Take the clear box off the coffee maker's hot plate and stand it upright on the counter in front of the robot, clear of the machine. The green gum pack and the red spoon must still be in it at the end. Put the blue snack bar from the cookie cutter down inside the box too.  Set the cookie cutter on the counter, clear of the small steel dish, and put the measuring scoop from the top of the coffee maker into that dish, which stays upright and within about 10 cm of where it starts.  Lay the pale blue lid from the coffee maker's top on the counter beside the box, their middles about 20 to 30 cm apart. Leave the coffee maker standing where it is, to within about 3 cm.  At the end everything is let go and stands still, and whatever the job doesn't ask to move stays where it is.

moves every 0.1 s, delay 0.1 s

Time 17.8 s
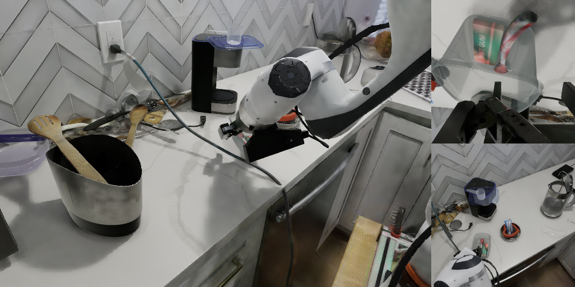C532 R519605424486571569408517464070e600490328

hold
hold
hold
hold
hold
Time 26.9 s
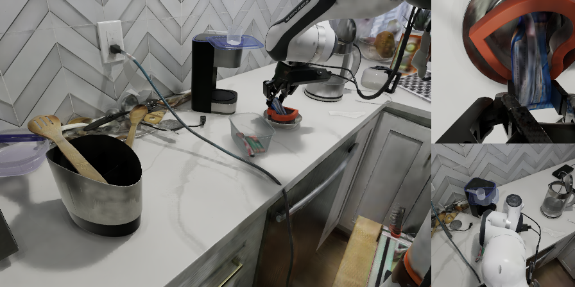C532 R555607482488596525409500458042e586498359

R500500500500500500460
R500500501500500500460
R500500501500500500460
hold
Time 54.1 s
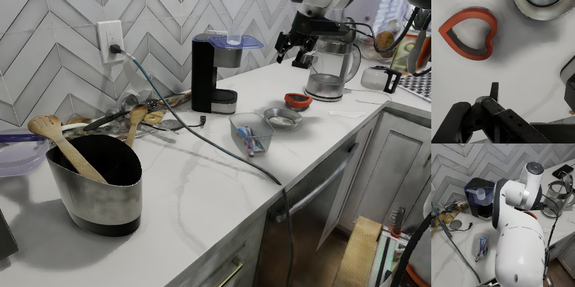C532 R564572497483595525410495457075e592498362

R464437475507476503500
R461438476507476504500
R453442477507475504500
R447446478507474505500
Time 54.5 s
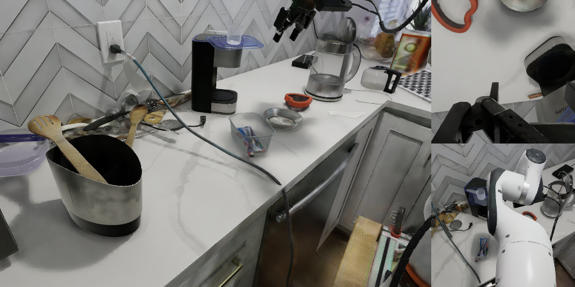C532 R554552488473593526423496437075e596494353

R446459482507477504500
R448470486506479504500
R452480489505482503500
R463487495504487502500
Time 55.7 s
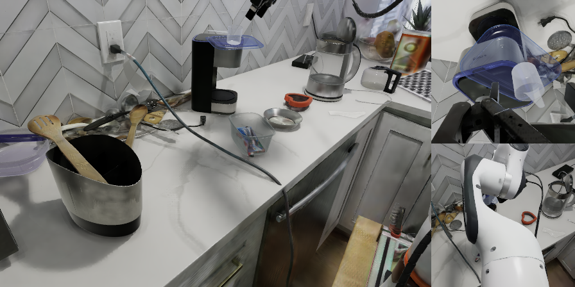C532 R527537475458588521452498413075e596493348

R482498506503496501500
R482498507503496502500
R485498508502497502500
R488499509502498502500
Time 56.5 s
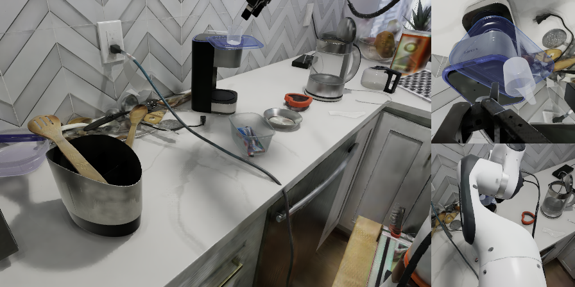C532 R523536474456587520456498410075e595493348

R492500511
R494501510
R496501508
R498500505
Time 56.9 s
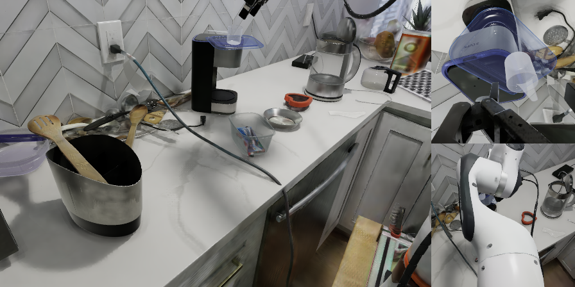C532 R522536475455587521456499410075e594493350

hold
hold
R501499498
R501500498
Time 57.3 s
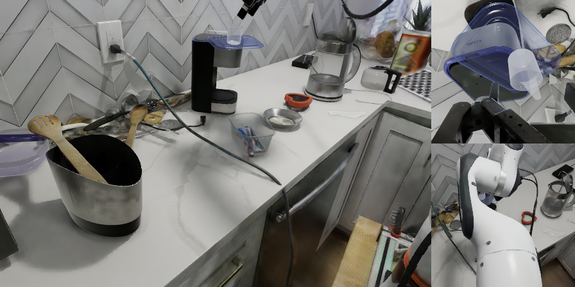C532 R521536477455587521456499410075e593494351

R502500498
R502500498
R501500498
R501500498
R501500498
R501500498
R501500497
R501500497
R501500497
R501501497
R501501498
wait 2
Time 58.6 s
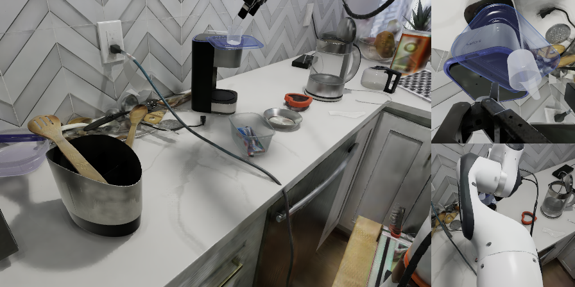C532 R521536476455587521456499410075e594493350

hold
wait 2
R494512503503502501500
R490521505506504502500
R487527505507505502500
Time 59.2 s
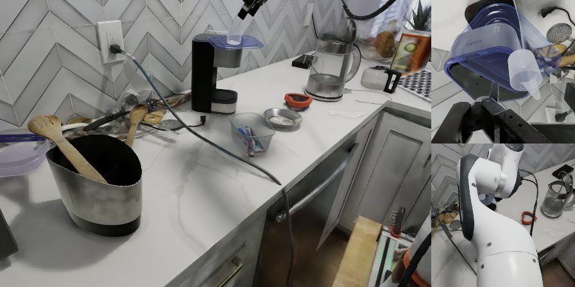C532 R521537477454586523455500411075e594493350

R488526502506505502500
R490521501503503502500
R493515500501503501500
R494511501
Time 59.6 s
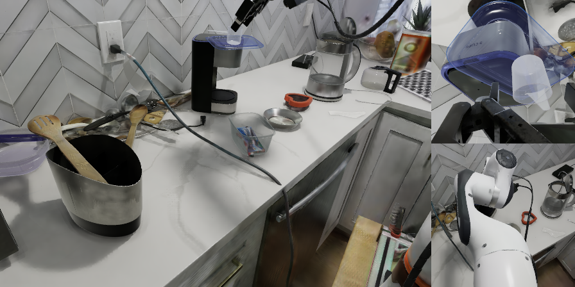C532 R517545479454584530452505412075e594493349

R494508502
R493507503
R492507504
R491508505
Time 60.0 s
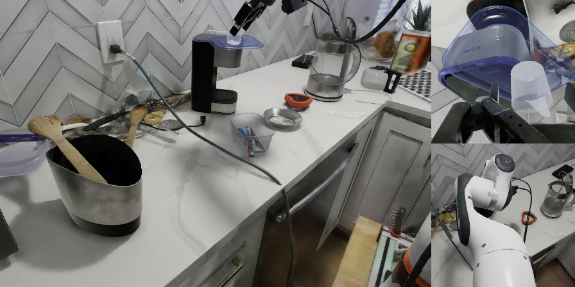C532 R517548479454583530452505413075e593493349

R491509506
R492507506
R493505506
R494503505
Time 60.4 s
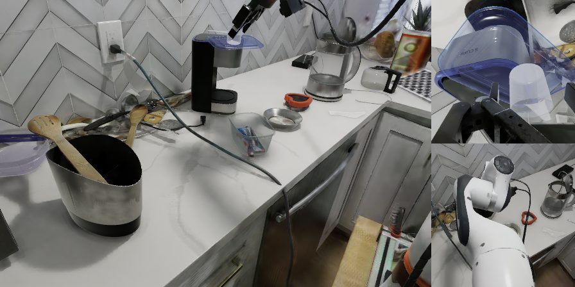C532 R516549479454583530451505413075e593493349

R494502505
R495501505
R497501505
R499499505
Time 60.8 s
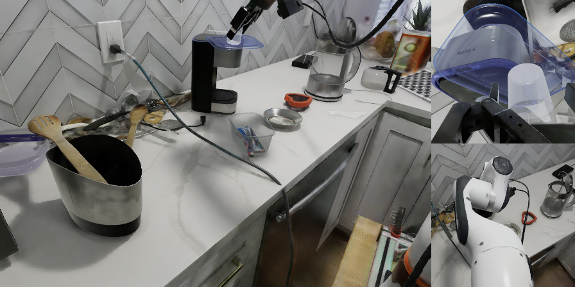C532 R514550479454583530451505413075e592494350

R500498504
R501498503
hold
hold
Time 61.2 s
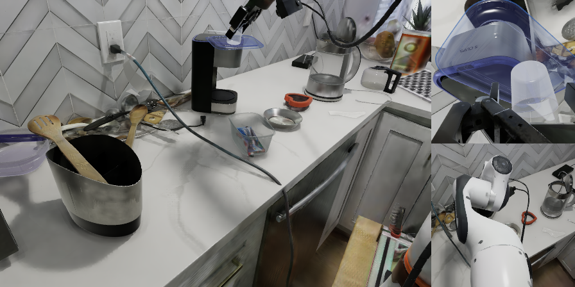C532 R514550480454583531450505413075e592494350

hold
R500500498
R500501498
R500501498
R501501498
R501500498
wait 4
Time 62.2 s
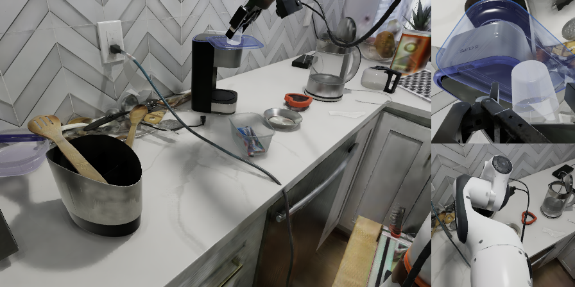C532 R514550480454583531451505413075e592494351

hold
hold
R500499499501500500460
R500499499501500500460
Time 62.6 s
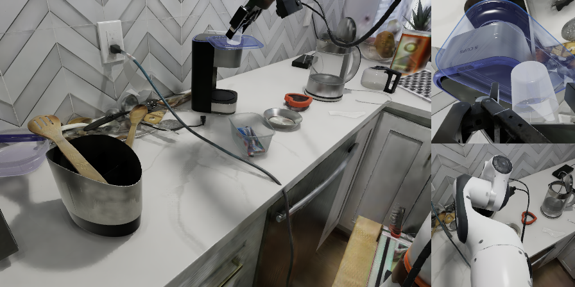C532 R514550480454583530451504413074e592494351

R500500499501500500460
R500500499501500500460
R500500499501500500460
R500500499501500500460
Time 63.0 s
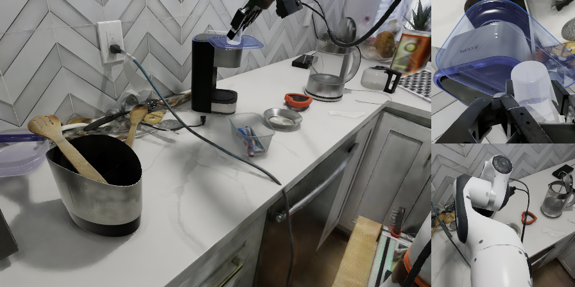C532 R514550480454583530451504413045e592494351

R500500499501500500460
R500500499501500500460
hold
hold
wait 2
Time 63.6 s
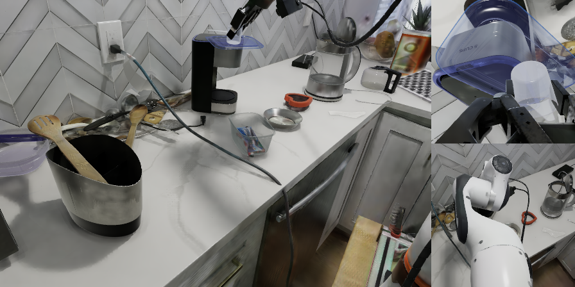C532 R514550480454583531451504413045e592494350

R504487500
R507473499
R510472499
R513477498
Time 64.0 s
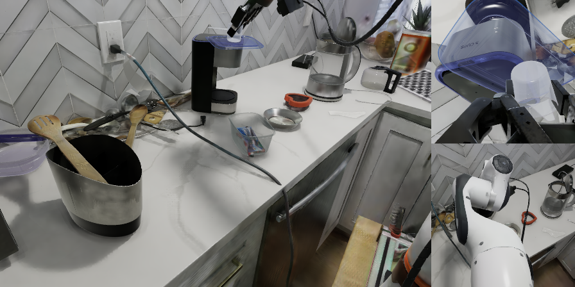C532 R514547480453582532451505413045e593493349

R515486498
R515493499497500498490
R515496500497500498490
R514497500497500498490
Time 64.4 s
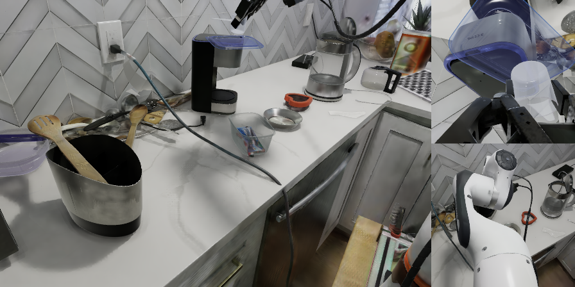C532 R517541479452581533450506413045e595493347

R513498500498499498490
R510498499498499498490
R508500499498499498490
R506501498498499497490
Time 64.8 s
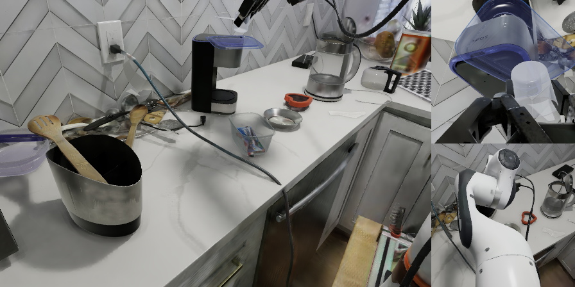C532 R519541480452581533450506414045e595492347

R506501498498499497490
R506502498498499497490
R506501498497499498490
R505500499
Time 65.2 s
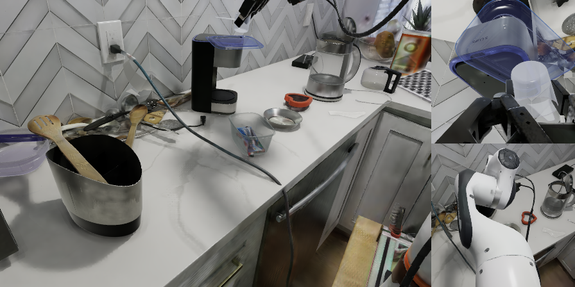C532 R519541479453582533450506413045e595492347

R504499501
R502498503
R500499503
R498500503
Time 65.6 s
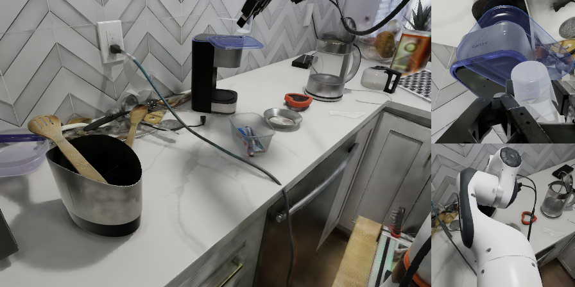C532 R521541478453583531451505413045e596492347

R498501503
R498501503
R498502503
R498502503
R499501502
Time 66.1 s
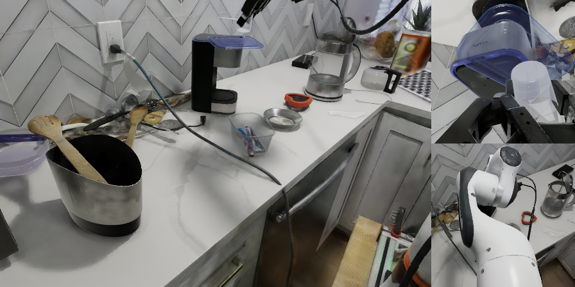C532 R520540479454583531451505413045e595492347

hold
hold
hold
hold
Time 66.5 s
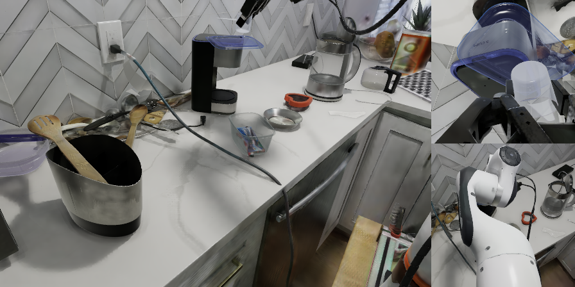C532 R520541479454583531451505413045e595493348

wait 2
R515500497
R530500494499500499490
R542500491498499499490
R550500486498498499490
R552501482497498499490
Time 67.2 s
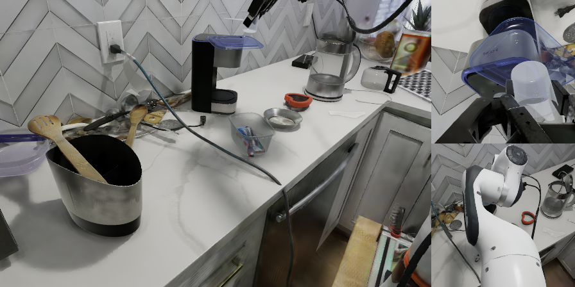C532 R526541481455584531450504414045e596492348

R550502479497498500490
R547507478498498500490
R545513479498497500490
R543517479498497500490
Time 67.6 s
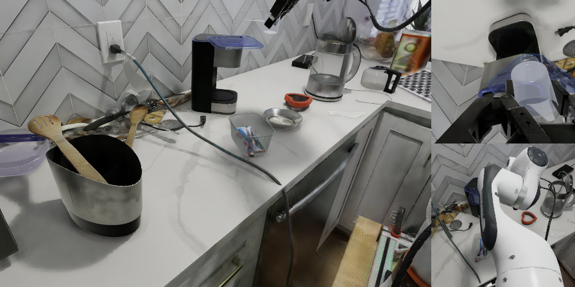C532 R543541479456586528450502414045e601491344

R538526480498497500490
R534533482
R529537482
R520542485499498501490
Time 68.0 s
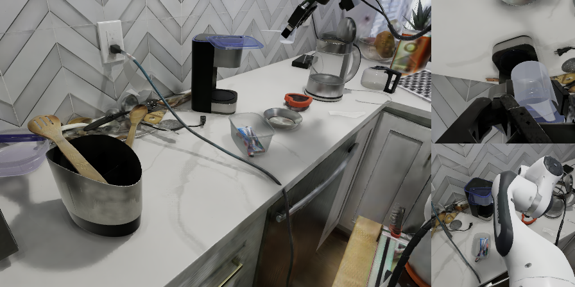C532 R554547476457587525451501413045e604491341

R513545489
R508546492502499503490
R504548494503500503490
R503549496503500503490
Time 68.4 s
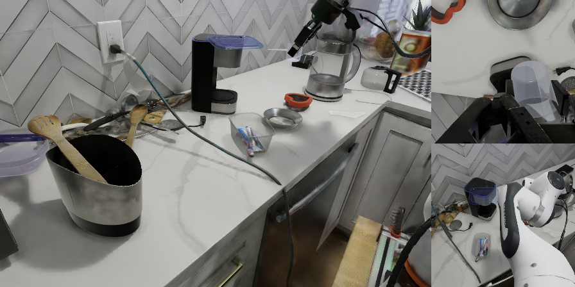C532 R561561473458588522452499412045e606490340

R501549497503500503490
R501550498502500503490
R501551499502500502490
R501551500503500502490
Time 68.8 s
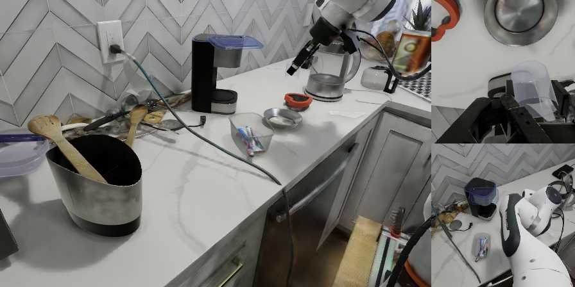C532 R562575472457588521453498412045e605491342

R501551501503501502490
R500552500503501501490
R500547500503501501490
R500546500
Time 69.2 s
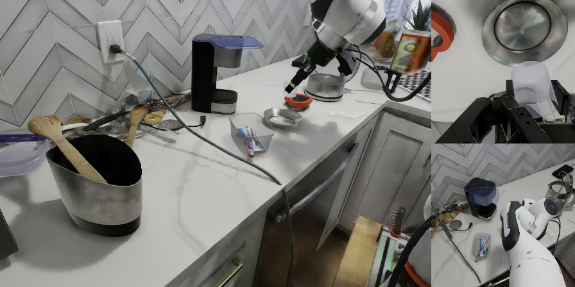C532 R563590472457588521453498412045e602492346

R500542501503501501490
R500537501
R501528501
R500524501503501500490
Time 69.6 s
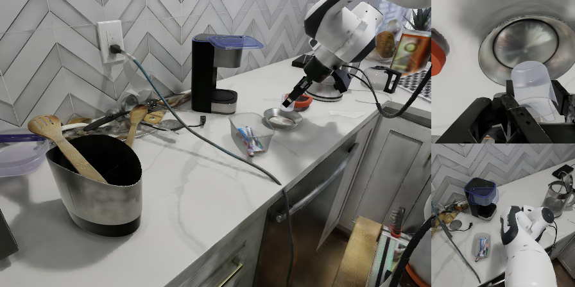C532 R563602471456587521453497412045e598493351

R500520500503501500490
R500518500503501500490
R500516499503501500490
R500514499503501500490
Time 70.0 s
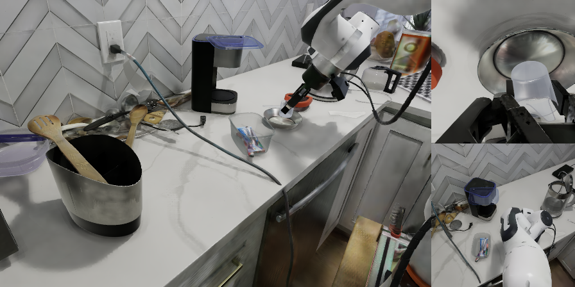C532 R563607472456587521453497412045e596494354

R500513499503501500490
R500513499503501500490
R500513499503501499490
R500511499503501499490
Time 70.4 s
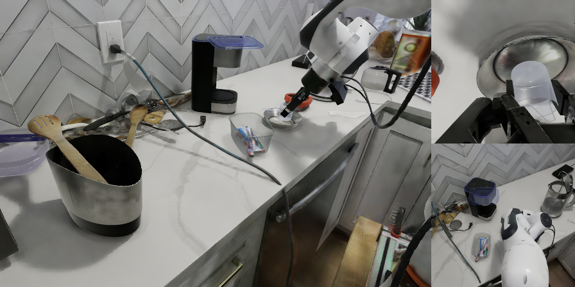C532 R563610472455587521453497412045e595495356

R500508499503502499490
R499505499503502500490
R499503499503502500490
R500503498503501500490
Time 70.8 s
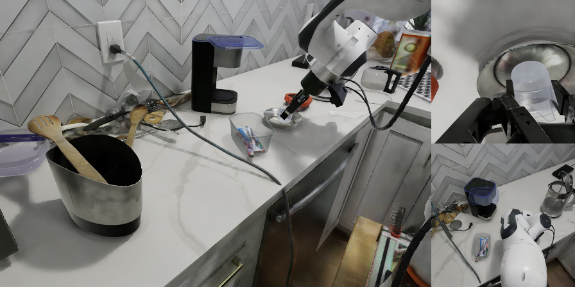C532 R563612472456587521453497412045e594496357

R500503498503501500490
R500503497
R499501497
R499499498
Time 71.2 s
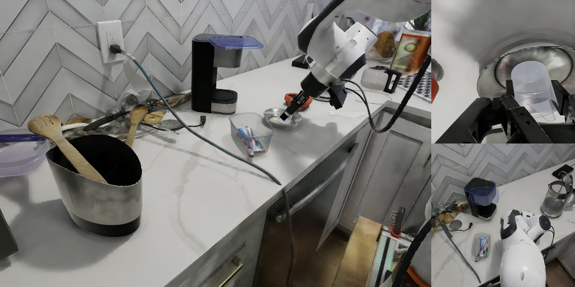C532 R563613472456587523452499412045e594496357

R500498498
R500498498
R500498498
R500499498
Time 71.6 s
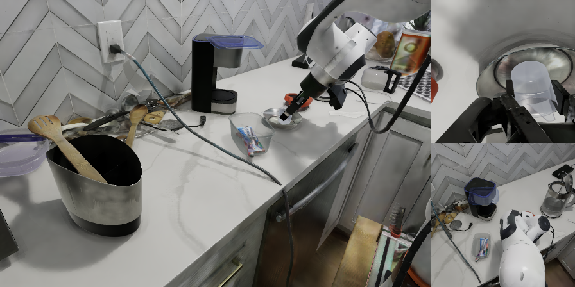C532 R563613472456587524452500412045e594495357

hold
hold
hold
hold
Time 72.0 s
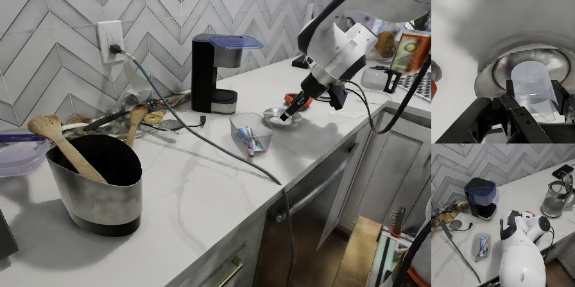C532 R563613471456587523452499412045e594495356

hold
R500499501500500500518
R500499501500500500518
R500499501500500500518
R500499501500500500513
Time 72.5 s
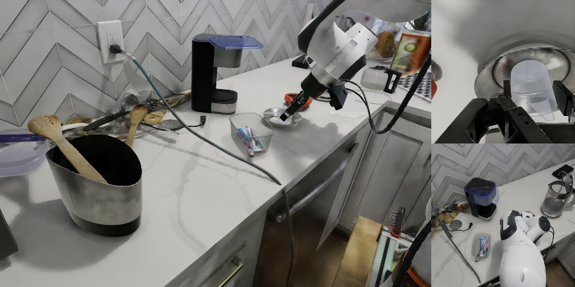C532 R563613471456587523452500412056e595495356

hold
hold
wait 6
R505477498
R510454495
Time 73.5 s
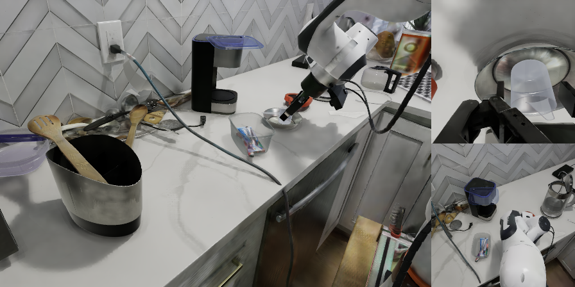C532 R563612471456587524452500412064e595495355

R508438491503504496500
R504429486506507495500
R494439482510511492500
R487454480514514489500
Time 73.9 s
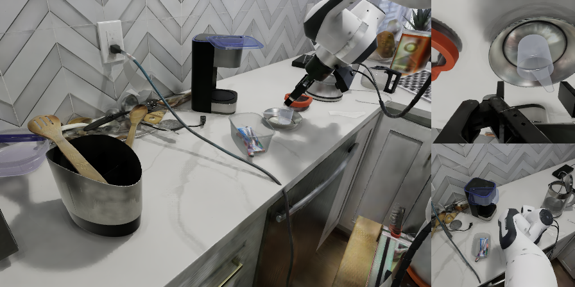C532 R565599473460587527451505413064e600492349

R481468479516515487500
R480475480516516486500
R482477483517515486500
R485477486518515486500
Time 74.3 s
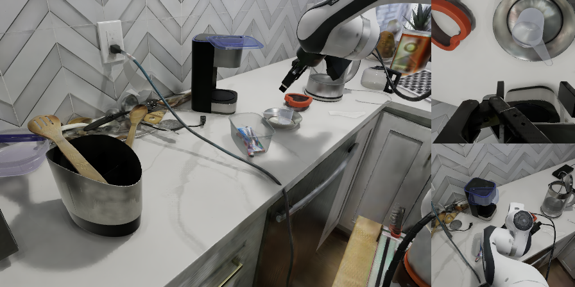C532 R558583469478585548441528424064e604490334

R485476488520512486500
R485476489521510485500
R484476490521507485500
R484476491522505485500
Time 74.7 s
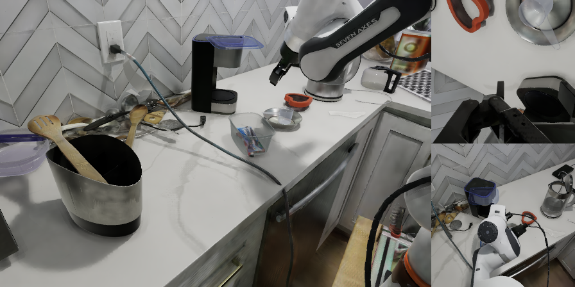C532 R551575465496575566441552438064e598490325

R483476494522501485500
R483475496522499484500
R482474498522497484500
R481474500522495484500
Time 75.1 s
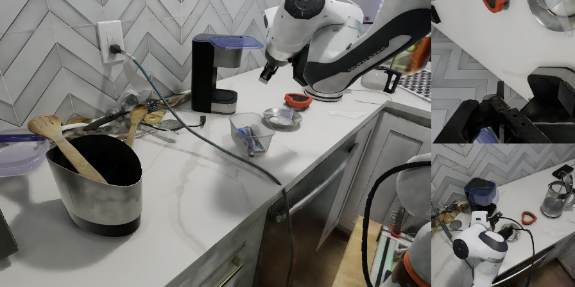C532 R543569462505559580452572450064e588492317

R481473501522493485500
R480473501522492485500
R479473501522491485500
R477473500521490485500
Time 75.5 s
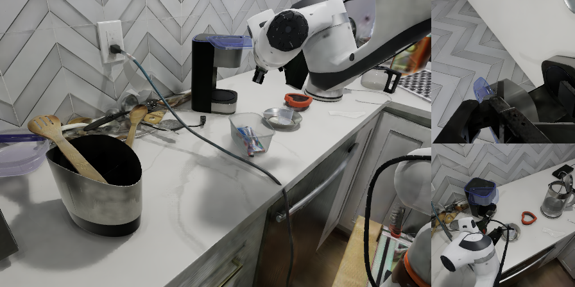C532 R535564460506540591470588463064e579496310

R476472500522490486500
R475471501522490486500
R473471501522490486500
R472471501522489487500
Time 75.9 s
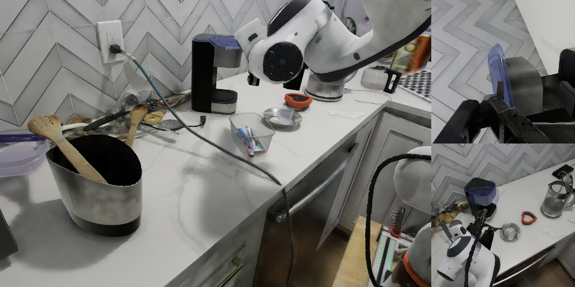C532 R528559459499521598490597479064e574499306

R479477502516492492500
R486483503510495497500
R492487503506498500500
R495488504504499502500
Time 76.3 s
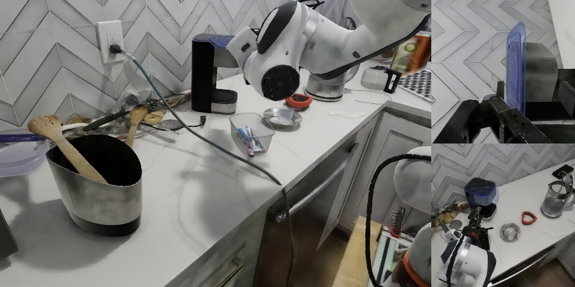C532 R523555458494509599502600491064e573501304

R496490504503499502500
R496490504503499502500
R497492503502499502500
R498495502
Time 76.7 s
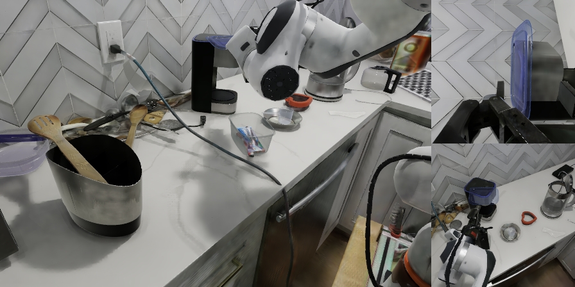C532 R522553459493506600502600494064e572501304

R499498502
hold
hold
R501502501
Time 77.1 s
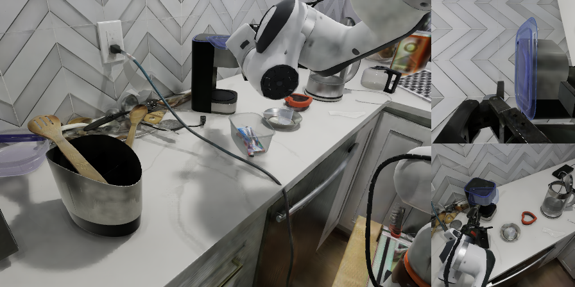C532 R522552459492505600501600495064e572501304

R501502501
R500505514500500500476
R499507523500500500476
R498509530499500501479
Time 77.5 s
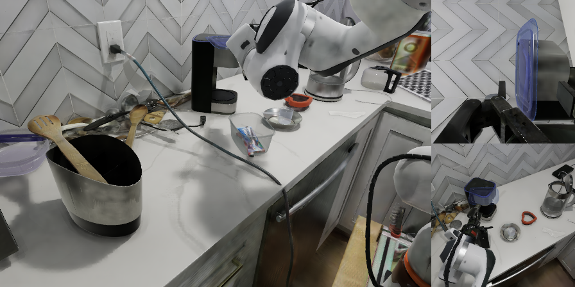C532 R522552460493504600501600496056e572500305

R496510531498500501488
R496508523
R495507520
R495505516
